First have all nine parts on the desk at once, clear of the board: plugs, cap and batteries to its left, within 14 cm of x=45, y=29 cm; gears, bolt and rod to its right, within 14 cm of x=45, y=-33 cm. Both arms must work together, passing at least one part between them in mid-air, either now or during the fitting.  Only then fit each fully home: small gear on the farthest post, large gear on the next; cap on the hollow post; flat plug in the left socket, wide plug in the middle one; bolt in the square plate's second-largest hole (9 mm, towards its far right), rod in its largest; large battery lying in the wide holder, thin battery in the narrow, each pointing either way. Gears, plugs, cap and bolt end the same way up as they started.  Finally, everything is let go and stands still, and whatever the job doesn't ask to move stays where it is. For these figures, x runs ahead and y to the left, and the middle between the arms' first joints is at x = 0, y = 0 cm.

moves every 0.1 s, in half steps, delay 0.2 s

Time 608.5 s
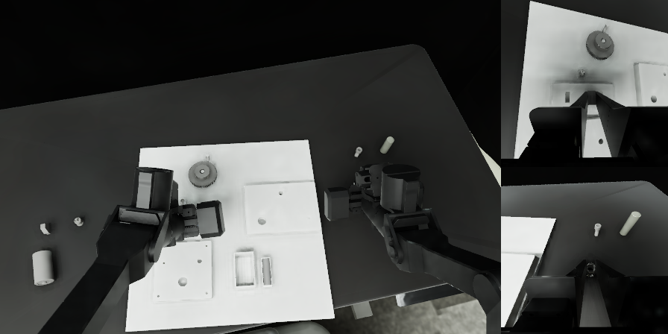C563 R557687334491566574599500512012 L468684313514587547598480506009

L497504497
L493506496
L492506498
L496506501497500503491
L499506504498500508491
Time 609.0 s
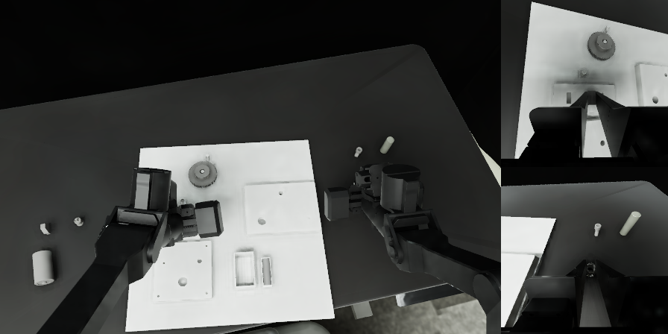C563 R557687334491566574599500512012 L467684313515587548598480506009

L501504504505498515491
L503502503510496519491
L503504497514496520491
L505502497516498520491
L505506497513498517491
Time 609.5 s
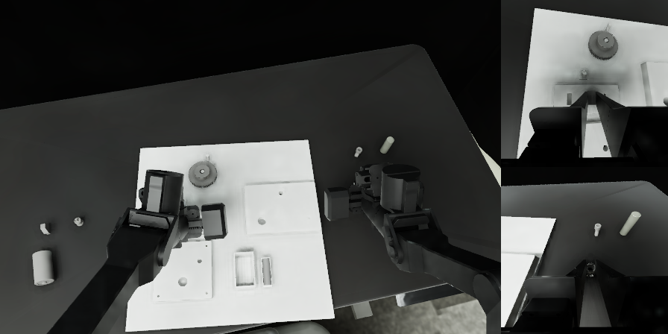C563 R557687334491566574599500512012 L468685314504586552599492506009

L503510497507500514491
L502506498505500507491
L500504498
hold
hold
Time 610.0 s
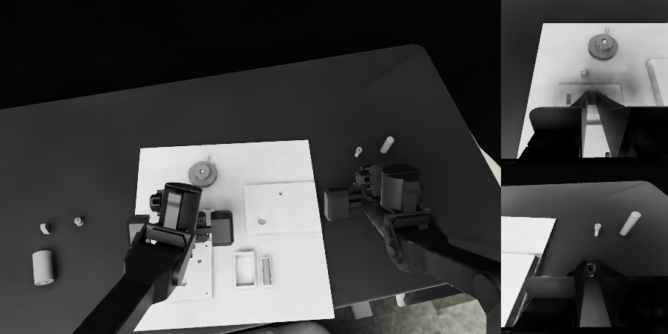C563 R557687334491566574599500512012 L468686313495581558600501507009

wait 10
R498486500 L500502500498500500514
R494472501 L500500500500500500513
R464454506502496502500 L500500500500500500512
R436444512503494503500
R401450519505490503500 L500484500
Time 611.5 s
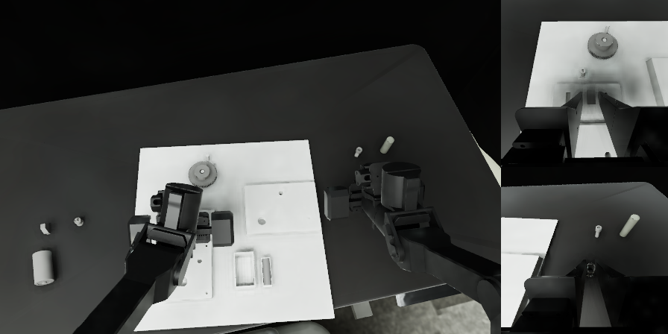C563 R554683334490567574599500514012 L468687313495582557600501506023

R384464523506488501500 L500472498
R369480526506486501500 L472458496
R369486526505486503500 L444450494500496500500
R369492526505486503500 L405466487500492500500
R371492527507486504500 L383484484500490500500
